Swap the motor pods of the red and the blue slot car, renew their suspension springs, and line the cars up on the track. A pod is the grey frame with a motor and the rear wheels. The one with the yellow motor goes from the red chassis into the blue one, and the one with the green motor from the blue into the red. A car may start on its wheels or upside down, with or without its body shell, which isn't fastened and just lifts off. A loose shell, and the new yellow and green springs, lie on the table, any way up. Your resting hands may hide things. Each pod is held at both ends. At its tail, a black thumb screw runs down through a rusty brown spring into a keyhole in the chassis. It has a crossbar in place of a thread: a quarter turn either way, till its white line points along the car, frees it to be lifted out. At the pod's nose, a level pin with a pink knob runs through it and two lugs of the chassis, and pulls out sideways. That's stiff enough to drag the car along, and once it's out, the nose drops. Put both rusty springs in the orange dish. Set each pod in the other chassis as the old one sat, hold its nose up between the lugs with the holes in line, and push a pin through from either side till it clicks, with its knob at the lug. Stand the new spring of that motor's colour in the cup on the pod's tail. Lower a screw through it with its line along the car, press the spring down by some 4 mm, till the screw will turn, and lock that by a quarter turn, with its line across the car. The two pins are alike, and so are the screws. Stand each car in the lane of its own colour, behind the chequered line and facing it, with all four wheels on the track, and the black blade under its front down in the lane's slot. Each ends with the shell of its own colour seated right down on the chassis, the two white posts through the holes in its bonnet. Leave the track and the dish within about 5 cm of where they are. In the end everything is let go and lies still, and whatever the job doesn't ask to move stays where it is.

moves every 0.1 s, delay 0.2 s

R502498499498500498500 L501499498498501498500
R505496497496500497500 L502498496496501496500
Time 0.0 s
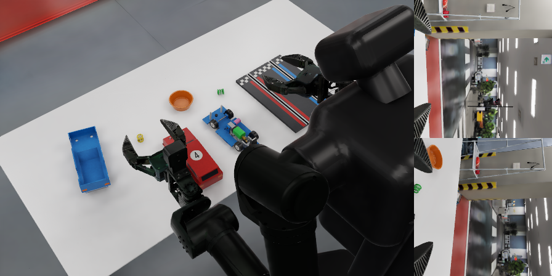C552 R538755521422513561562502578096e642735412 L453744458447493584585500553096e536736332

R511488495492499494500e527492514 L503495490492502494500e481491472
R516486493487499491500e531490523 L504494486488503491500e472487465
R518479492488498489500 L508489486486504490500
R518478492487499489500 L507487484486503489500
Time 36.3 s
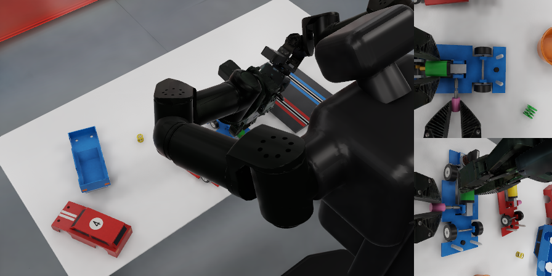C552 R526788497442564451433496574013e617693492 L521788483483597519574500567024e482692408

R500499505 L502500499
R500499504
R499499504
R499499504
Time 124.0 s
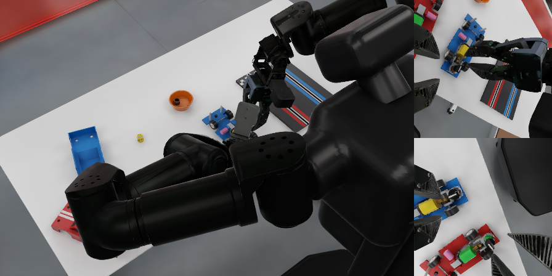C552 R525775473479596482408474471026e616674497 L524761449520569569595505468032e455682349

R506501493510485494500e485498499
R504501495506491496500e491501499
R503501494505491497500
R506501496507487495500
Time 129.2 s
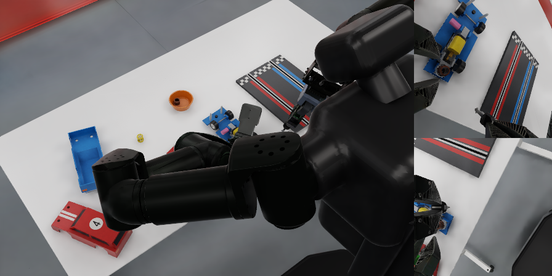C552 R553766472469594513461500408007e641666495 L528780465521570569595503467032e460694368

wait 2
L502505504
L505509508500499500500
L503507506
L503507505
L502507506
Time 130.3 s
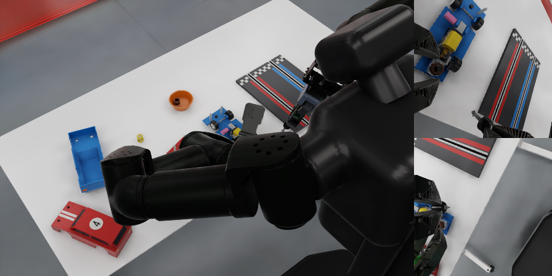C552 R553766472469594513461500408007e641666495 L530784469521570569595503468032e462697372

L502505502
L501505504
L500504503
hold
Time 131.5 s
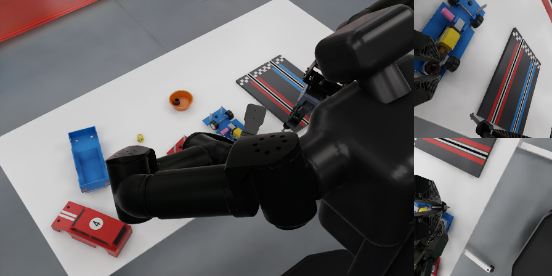C552 R553766472469594513461500408007e641666495 L531786471520569570595504469018e464699374

hold
R509494506 L500492500
R518489513 L499483500
R517488515 L493473507
R514490513 L487468513500499500490
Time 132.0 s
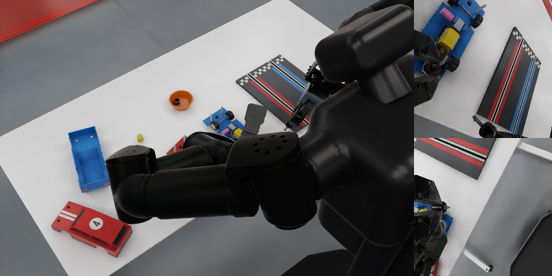C552 R556764474469594512462500408007e644665494 L532785471520569569595503469018e463698374

R510492509 L486469514
R505495506 L481480519501499500490
R501498502 L475490524500498500490
L469494526
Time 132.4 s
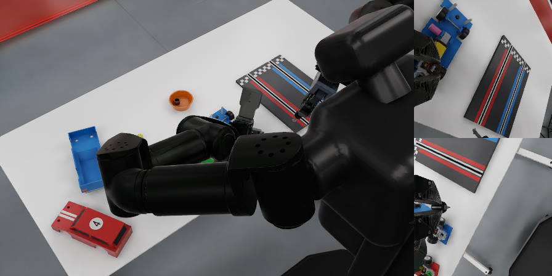C552 R561761478469594513461500408007e652663491 L528775475520570569595503469018e461692375

L471494527500498501490e501498505
L471497527e502500506
L473498527
L480500517500498500490
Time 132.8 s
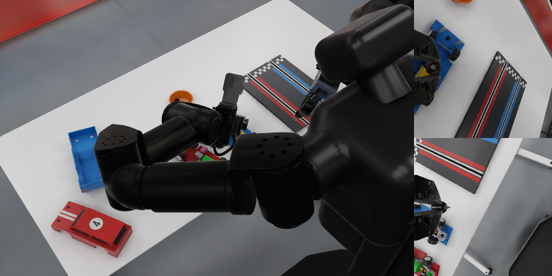C552 R561761478469594513461500408007e653663490 L517773484519570569596503471018e461690377

L479498518
L477498522499498500490
L470497527499497501490
L480497519
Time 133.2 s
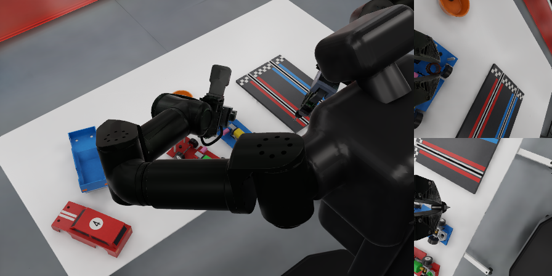C552 R561761478469594513461500408007e653663490 L509773492518571568596502473018e461690380

L480498518
L476499522499498500490
L469497526499496501490
L480496518e505503508
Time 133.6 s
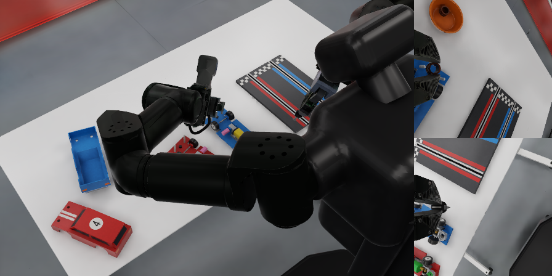C552 R561761478469594513461500408007e653663490 L500773500517572568597501475018e463689384

L480497518500498500490e506504508
L478500522499497499490
L471499525499496500490
L480497517
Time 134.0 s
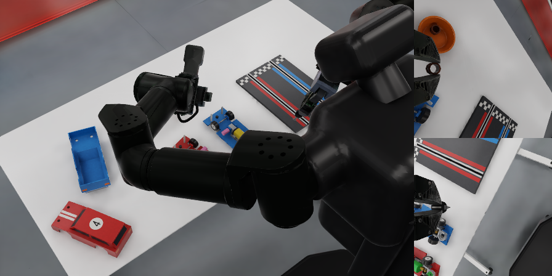C552 R561761478469594513461500408007e653663490 L491773508515572567598501478018e466689390

L481506515500497500490
L484514515499496500490
L484517512498496500490
L489513508498497500490
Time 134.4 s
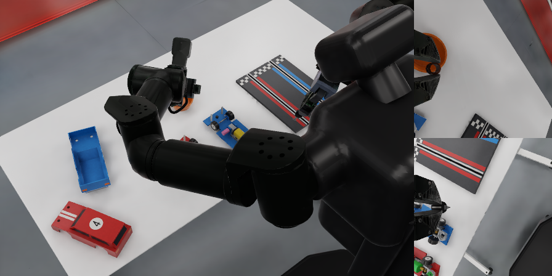C552 R561761478469594513461500408007e653663490 L483774516512573567598500482018e469689396

L492513504
L498514501
L499514498
L499511499
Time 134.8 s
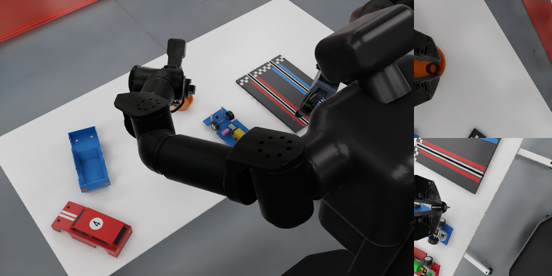C552 R561761478469594513461500408007e653663490 L479780519510574567599500486018e474691401

L499509500
L500507499
L500507499
L500508499
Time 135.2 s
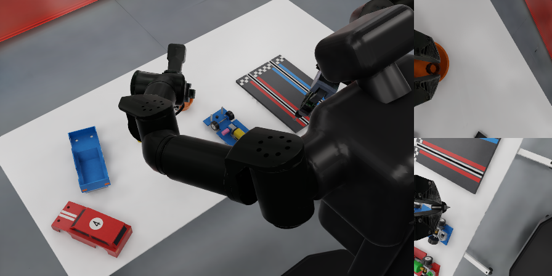C552 R561761478469594513461500408007e653663490 L479784519510574566599500486018e476693402

L500507499
L499504499
hold
hold
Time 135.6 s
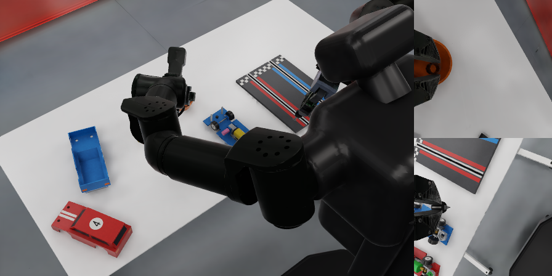C552 R561761478469594513461500408007e653663490 L479786519510574566599500486018e477695402

hold
hold
L500500500500500500514
L500500500500500500511
L500500500500500500508
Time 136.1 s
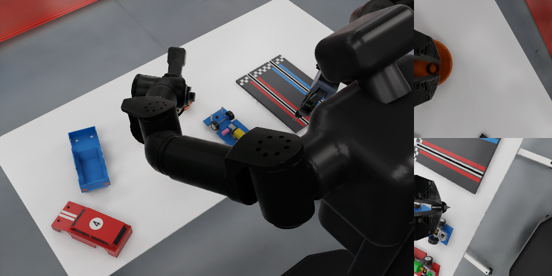C552 R561761478469594513461500408007e653663490 L479786519510574566599500486019e477695402

hold
L500490500
L500480499
L489480489501497500507
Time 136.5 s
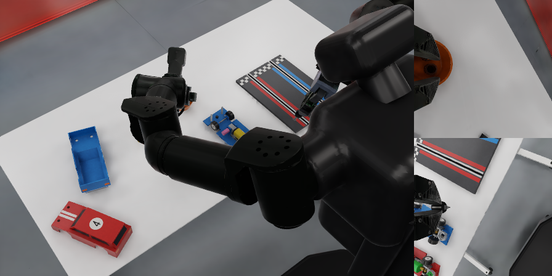C552 R561761478469594513461500408007e653663490 L479786518510574566599500486027e476694401

L481486478501494500507
L484495479500494500505
L488498480501495500500
L485502474501494499500
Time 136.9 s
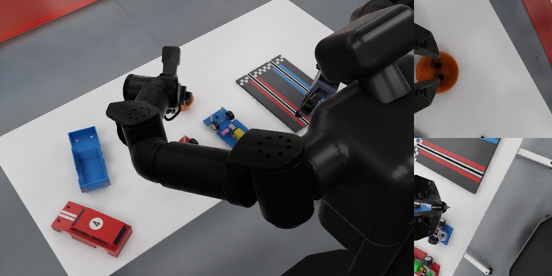C552 R561761478469594513461500408007e653663490 L474780513505574567600501491032e470692394

L478505469500492499500
L488503481500495499500
L489502482501496500500e494508478
L484502476502494500500e492508471
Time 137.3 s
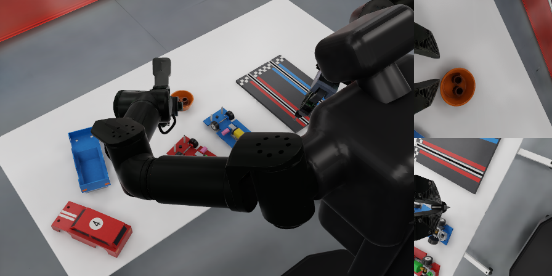C552 R561761478469594513461500408007e653663490 L467781503499574568600501500033e464692384

L479505468501492499500
L488503480500495499500
L488502482501495499500
L484501477502494500500
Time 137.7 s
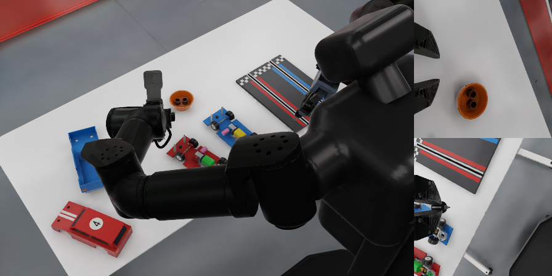C552 R561761478469594513461500408007e653663490 L460783493494573568600501508033e461694374

L480505472500494500500
L487503480500495499500
L489501485501496500500
L491502486501497500500
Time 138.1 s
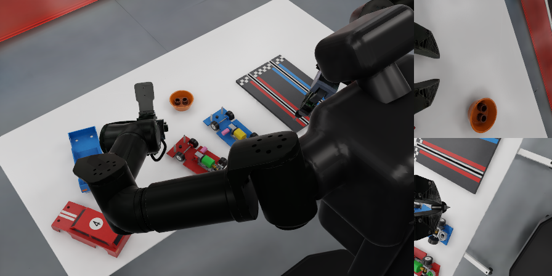C552 R561761478469594513461500408007e653663490 L454784484489572569599500516033e460694365

L492502487501497500500
L493501490501497500500
L494501492
L495500493500498500500
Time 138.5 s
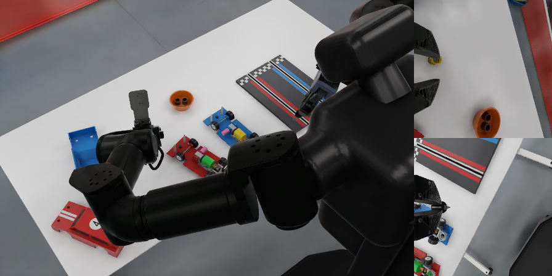C552 R561761478469594513461500408007e653663490 L451784479486571569598500520033e459694360

L495500494
L496500494500498500500e501504492
L495500494e501504492
L497500495
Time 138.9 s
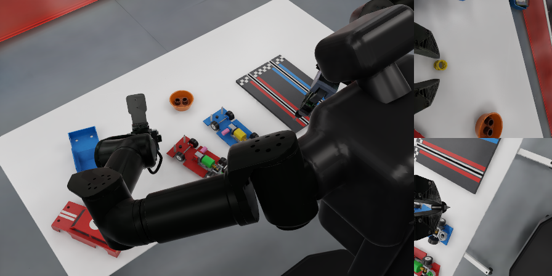C552 R561761478469594513461500408007e653663490 L449785476484571569597500523033e459694358

L498500498
L499499499
hold
hold
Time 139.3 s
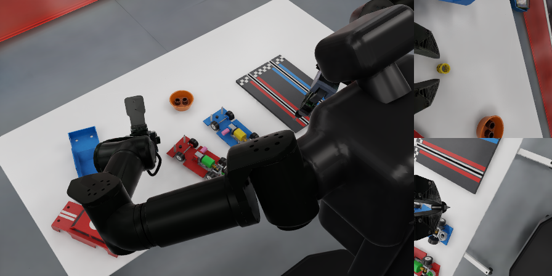C552 R561761478469594513461500408007e653663490 L448785475483571569597500524033e459695357

L498505505
L498510510
L498513514
L497515514
L498512509
L499507503
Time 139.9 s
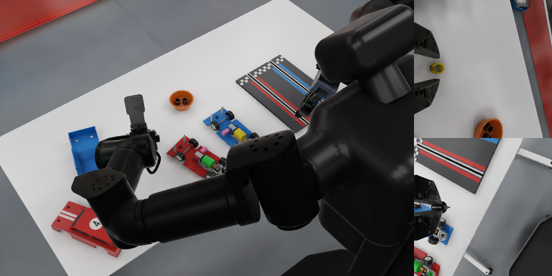C552 R561761478469594513461500408007e653663490 L447788480483570569597500523033e461697361

L499503501
hold
L501501500500500500477
L501501500501500500477
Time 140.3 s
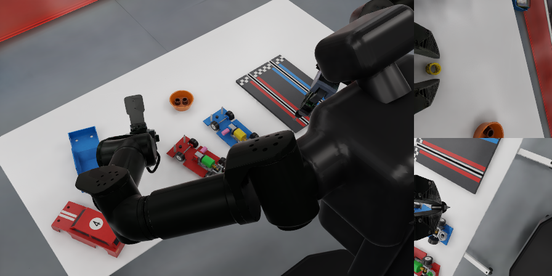C552 R561761478469594513461500408007e653663490 L446791481483571569597500524033e462699364

L501501500500500500482
L501502499500500500492
L500494500500500500492
L500488499500500500492
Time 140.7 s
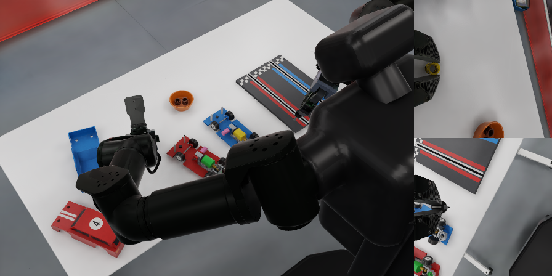C552 R561761478469594513461500408007e653663490 L447791481483570569597500524019e462699364

L507471499499500500490
L514456500498501500490
L524450504499503501490
L529454502499504501490
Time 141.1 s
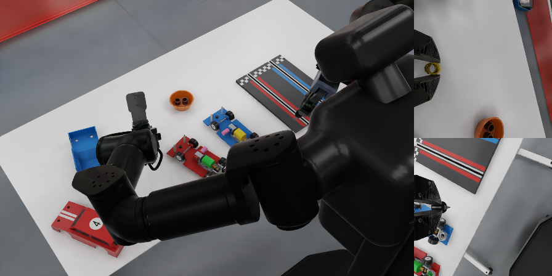C552 R561761478469594513461500408007e653663490 L450785479484573566597500524019e460696362

L535470500498504500490
L533480500499503501490e501502500
L532488499499503500490e502505501
L535493498499502499490
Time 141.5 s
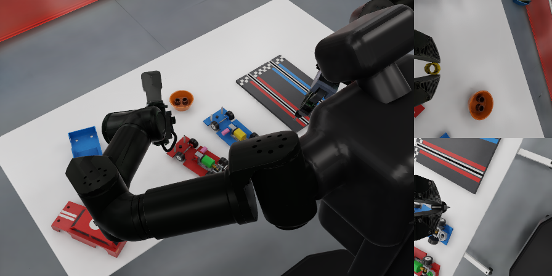C552 R561761478469594513461500408007e653663490 L461771479485575564598502519019e458690360

L535496497498502500490
L539499497498503499490
L524499499
L525500497498502500490
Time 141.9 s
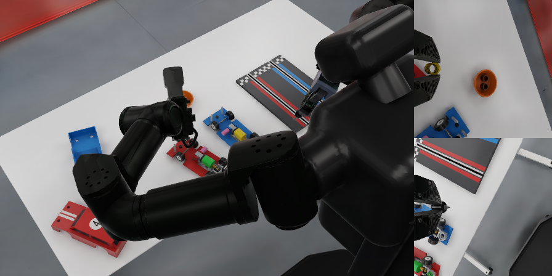C552 R561761478469594513461500408007e653663490 L475769478487577563599503516019e459692362

L531500495497502501490
L540500496498504499490
L525500497
L524500497498502500490
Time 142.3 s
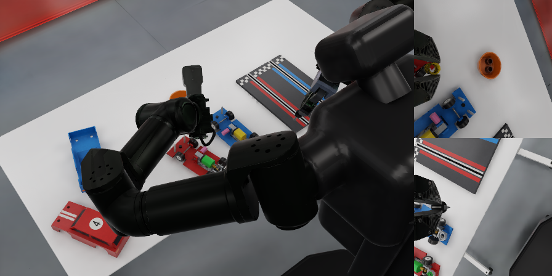C552 R561761478469594513461500408007e653663490 L487768476489579560599504513019e460694365

L531500496497503500490
L539500496496504499490
L524500498498502500490e507510510
L524499499498503500490e508510510
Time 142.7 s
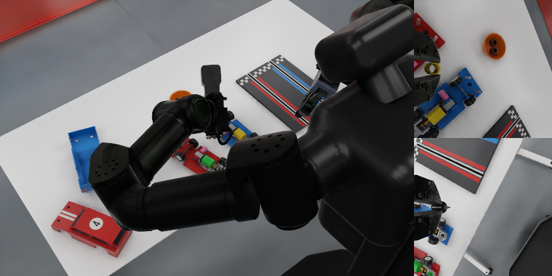C552 R561761478469594513461500408007e653663490 L499769475492581557599504509019e461696370

L530499497497503500490
L537498497497504499490
L524500498498503499490
L523506498498503500490
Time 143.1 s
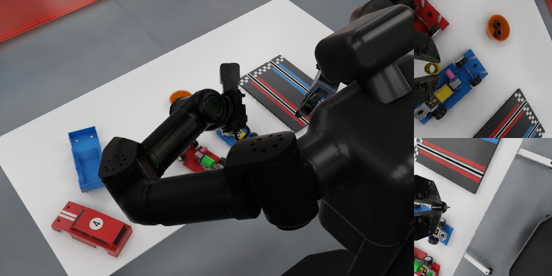C552 R561761478469594513461500408007e653663490 L511769474494584554600504505019e465700375

L528512496496503500490
L532513494496504499490
L520516497497503500490
L513519498
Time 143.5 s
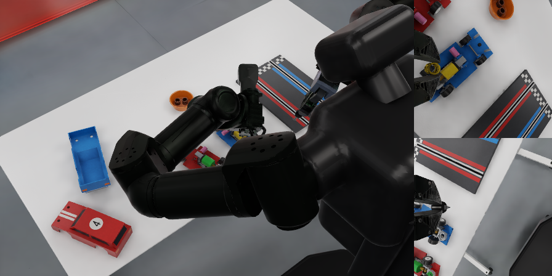C552 R561761478469594513461500408007e653663490 L522771472497586551600504500019e468703381

L510518498498501500490
L509514498
L506510500
L506509499499501499490
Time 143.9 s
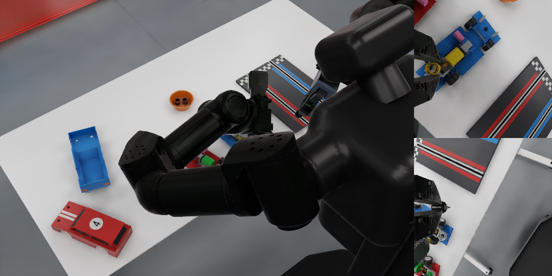C552 R561761478469594513461500408007e653663490 L528778472498588548600504497019e472706384

L505508499
L503507500
L503505500
L503504500
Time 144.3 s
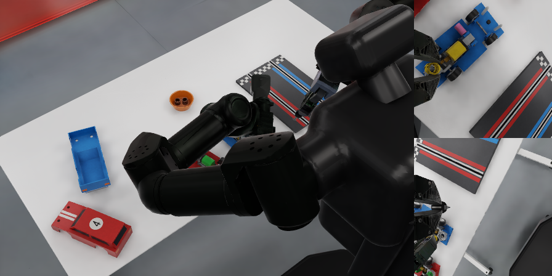C552 R561761478469594513461500408007e653663490 L530781471499588547600503495019e473707385

L503505501499500500490
L503505500
L501503500
hold
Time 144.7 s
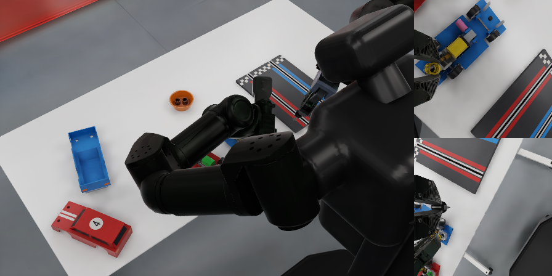C552 R561761478469594513461500408007e653663490 L531783471499588547600503495019e474708385

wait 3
L501501500
L501501500501500499490
L501502500
L500503499
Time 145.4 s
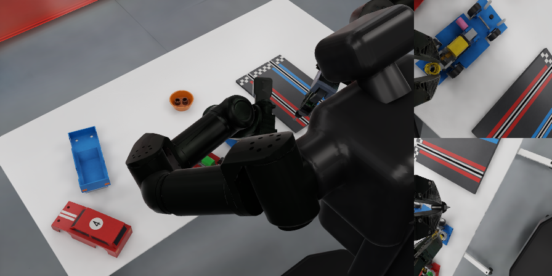C552 R561761478469594513461500408007e653663490 L531784471500588547600503495019e474708385

L501503501
L501503501
L501502503
L501501503
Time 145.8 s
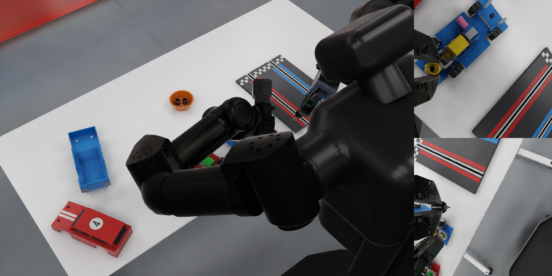C552 R561761478469594513461500408007e653663490 L531785471500588547600503495019e474708385

L501500503
L501499502
hold
L500498501
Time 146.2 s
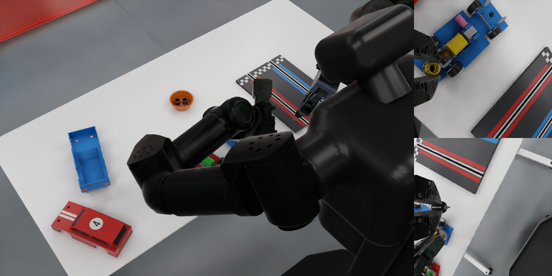C552 R561761478469594513461500408007e653663490 L531786472500588547600502495019e475709386

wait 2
L500499501501500499514
L500499500501500499512
L498500500500499500509
L500500500
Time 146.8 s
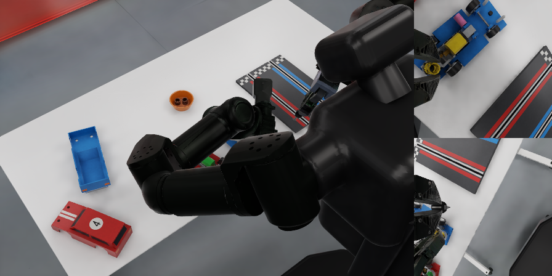C552 R561761478469594513461500408007e653663490 L532785472501588547600502495023e475709385

hold
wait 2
R486506496498504499494 L500492496
R473511492497507497494 L499484492
R481508494498503497494 L498488495
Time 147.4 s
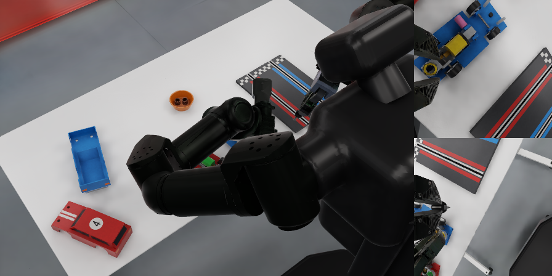C552 R560761478469594513460499409007e651663491 L532785472501588547600502495029e474709385

R481509494497504496494 L491490492505500500500
R473512494495509495494 L484490485508500500500
R469512493496508495494 L484491480508500499500
R472512493496509494494 L482492479510501499500
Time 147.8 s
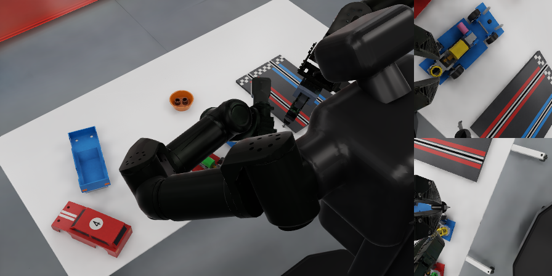C552 R551765475476596511451497413007e637664496 L529780469501586551600502496029e471707379

R472511492495511493494 L477494477513501499500
R476509494496509494494e466513501 L479498476511500498500
R478508496497509495494e471514499 L481499474510500498500
R480509494496511494494 L477497475512500499500
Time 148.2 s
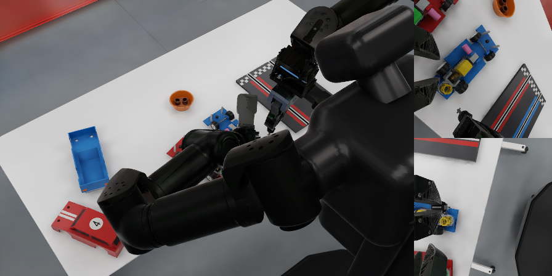C552 R541770472487599507438497421007e619667498 L520776462502575566600502495029e464704359

R482507495497509494494 L479500474510500499500
R488504498498505497494 L484502477507500498500
R493501499499503499494 L486501482506500498500
R497501500 L487501485506500499500
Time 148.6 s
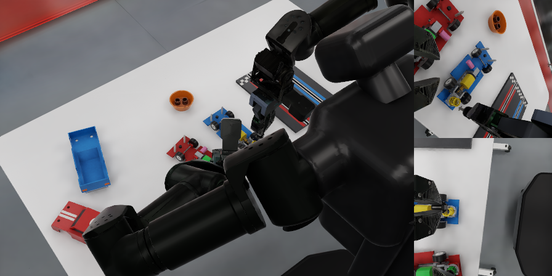C552 R534773470495600503428499430007e608671497 L512773454504562578600501495029e463698339

R497501499 L489503487504500500500e504494480
R498500499500501499494 L491504489503499500500
R498500499 L491501493503499500500
R497500500 L493501493502500500500
